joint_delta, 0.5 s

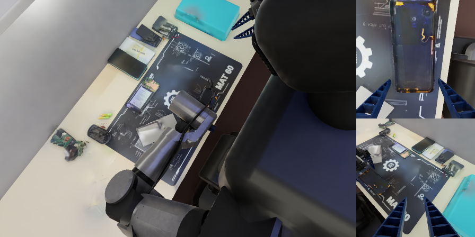R joints 36 -36 -42 -123 83 -73 24, 230 -352 205, 56 49 -66, 69 -73 4, 31. L joints -51 23 -80 -107 -139 -73 -101, 193 -48 21, 2 -24 -97, -99 -12 1, 89. Camera 129 186 855, 15 -24 -96, -84 -54 0

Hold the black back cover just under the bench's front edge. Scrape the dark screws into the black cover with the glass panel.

R395370825484651501410499 L448626531441630569641512
